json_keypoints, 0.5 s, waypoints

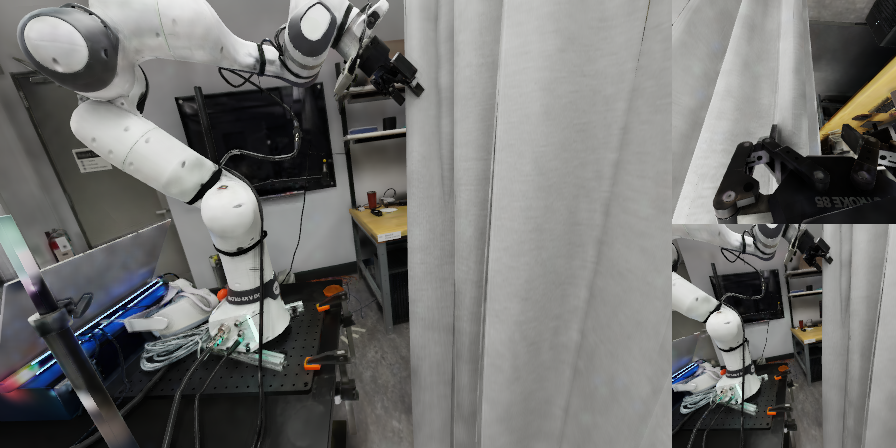R 453 165 571, 67 19 -71, -28 96 -1, 87. Camera 295 -533 468, -11 95 -28, 99 7 -13
{"arm": {"points": [371.6, 142.6, 656.3, 467.6, 113.9, 571.3, 437.6, 216.6, 570.0]}}

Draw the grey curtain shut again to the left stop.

{"arm": {"points": [348.2, 290.9, 656.8, 444.0, 261.7, 571.8, 415.8, 364.6, 571.7]}}
